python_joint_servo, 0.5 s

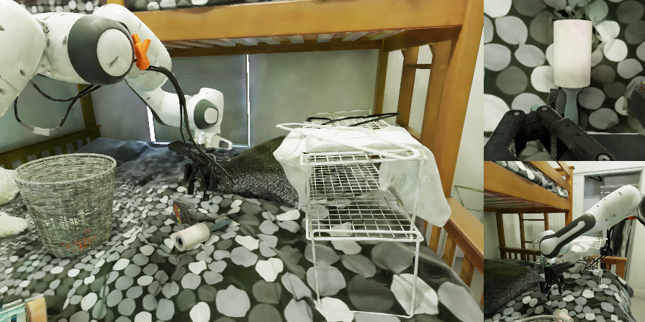R joints 24 43 9 -83 -2 114 17, 554 359 157, -24 -4 -97, -24 97 2, 76. Camera 193 -470 560, 52 80 -30, 83 -55 -4
arm.servo_j([0.422, 0.744, 0.155, -1.446, -0.030, 1.981, 0.304])
arm.gripper.move(0.076)

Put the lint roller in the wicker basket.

arm.servo_j([0.423, 0.795, 0.138, -1.401, -0.057, 2.013, 0.284])
